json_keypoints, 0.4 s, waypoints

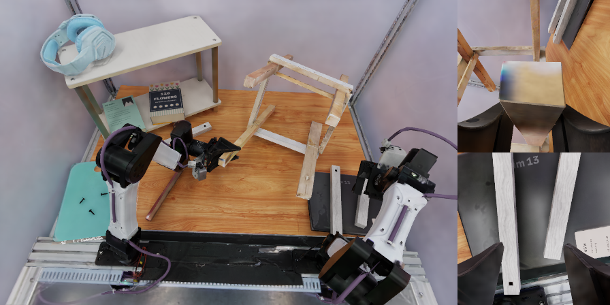R 184 -423 147, 54 -14 -83, -24 -97 0, 69. L 308 -12 141, -31 -95 0, -30 9 -95, 30. Camera -173 15 846, 57 -1 -82, 3 -100 3
{"right": {"points": [118.8, -406.9, 246.3, 194.9, -380.3, 147.1, 173.3, -466.1, 146.9]}, "left": {"points": [344.5, 102.1, 141.0, 300.3, -9.8, 117.3, 315.3, -14.6, 165.0]}}

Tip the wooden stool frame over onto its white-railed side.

{"right": {"points": [118.7, -406.8, 246.3, 194.8, -380.7, 147.1, 173.4, -465.7, 147.0]}, "left": {"points": [360.4, 104.4, 143.4, 329.5, -11.6, 133.7, 335.9, -13.1, 152.6]}}
